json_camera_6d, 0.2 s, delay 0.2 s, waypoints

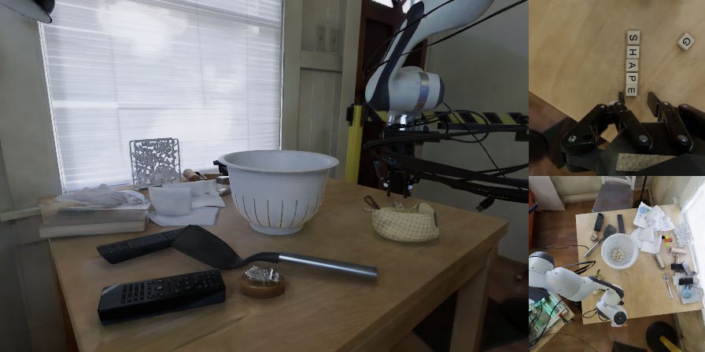R 381 50 891, -5 100 8, -97 -7 25, 41. Camera 275, 1 -97 -23
{"arm": {"position": [0.381, 0.050, 0.891], "rotation": [-0.251, 0.067, -0.966, -0.967, -0.071, 0.246], "gripper": 0.041}}

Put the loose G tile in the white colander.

{"arm": {"position": [0.363, 0.031, 0.867], "rotation": [-0.365, 0.064, -0.929, -0.929, -0.092, 0.359], "gripper": 0.035}}
